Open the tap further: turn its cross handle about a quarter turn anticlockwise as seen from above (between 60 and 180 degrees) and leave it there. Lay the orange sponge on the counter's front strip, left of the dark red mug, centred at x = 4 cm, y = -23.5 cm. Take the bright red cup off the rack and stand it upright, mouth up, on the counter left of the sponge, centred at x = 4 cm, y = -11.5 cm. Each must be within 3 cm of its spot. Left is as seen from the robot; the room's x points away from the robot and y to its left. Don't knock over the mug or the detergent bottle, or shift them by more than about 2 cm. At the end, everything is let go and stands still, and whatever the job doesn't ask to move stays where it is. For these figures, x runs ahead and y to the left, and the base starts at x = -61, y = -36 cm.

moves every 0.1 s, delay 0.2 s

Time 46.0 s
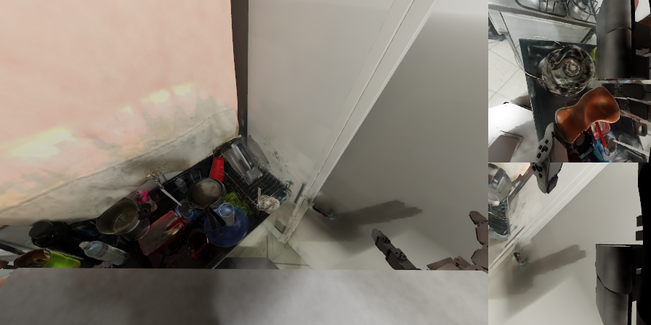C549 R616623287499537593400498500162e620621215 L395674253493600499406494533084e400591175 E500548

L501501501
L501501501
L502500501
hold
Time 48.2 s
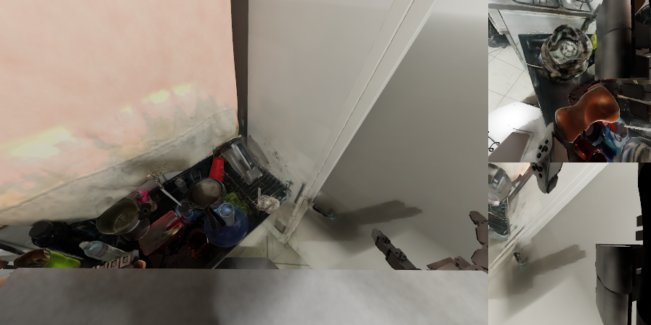C549 R616623287499537593400498500162e620621215 L411678262491599489409496542084e408594177 E500548

L512503507498502500500
L512503506498502500500
L511504506498501500500
L510505506498501500500
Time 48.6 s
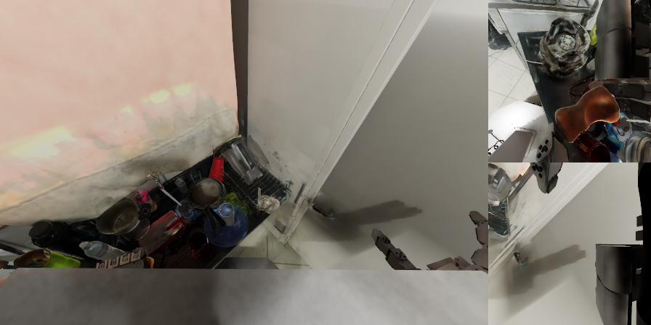C549 R616623287499537593400498500162e620621215 L416679265490599487411497545084e411595179 E500548

L510506506498502500500e501508506
L511507506e501508506
L512506506499501500500
L511507505497502500500
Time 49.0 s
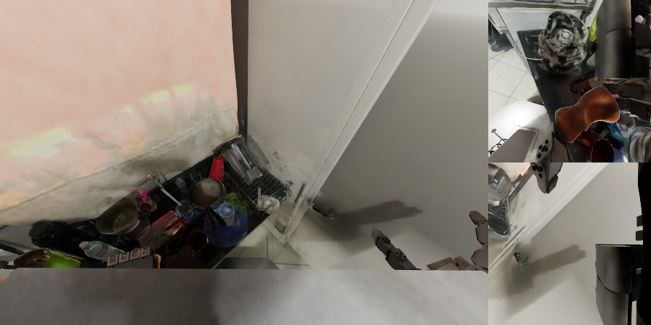C549 R616623287499537593400498500162e620621215 L421682268489598484412498547084e414597181 E500548

L508505504
L506507503
L506510504499501500500
L506511504
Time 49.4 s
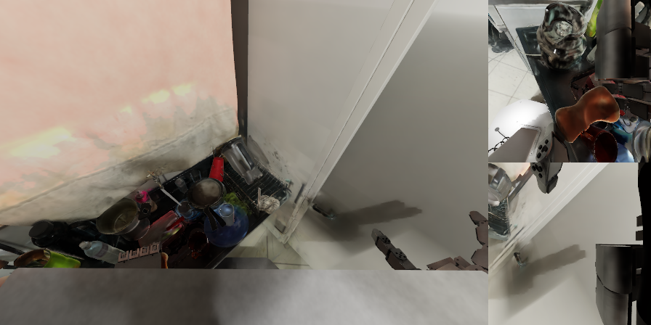C549 R616623287499537593400498500162e620621215 L425684269489598482413499549084e416600183 E500548

L506512503499501501500
L506513503
L505509504499501500500
L502510502
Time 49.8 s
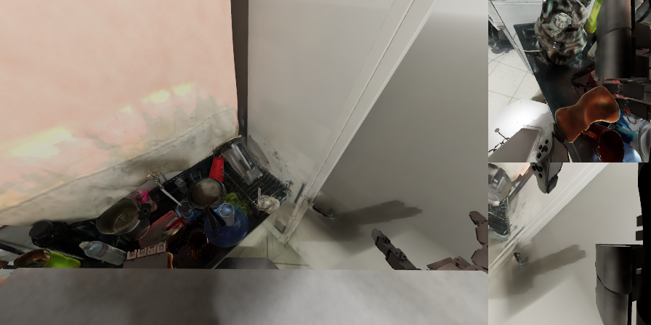C549 R616623287499537593400498500162e620621215 L428689271488597480414500550084e418603186 E500548

L501513501
L501514501
L501514501
L500514501e496511510
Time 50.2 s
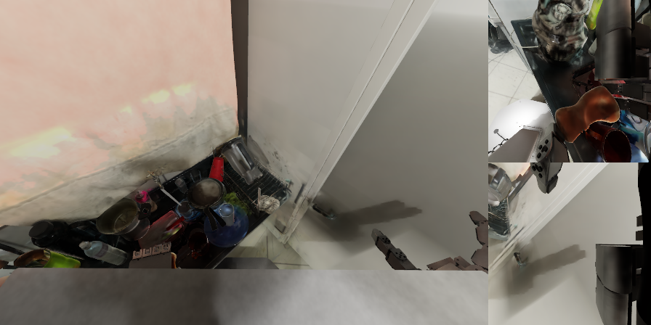C549 R616623287499537593400498500162e620621215 L428694271488597480414500551084e418606190 E500548

L500513501e496511510
L501510501
L501510501
L500513501
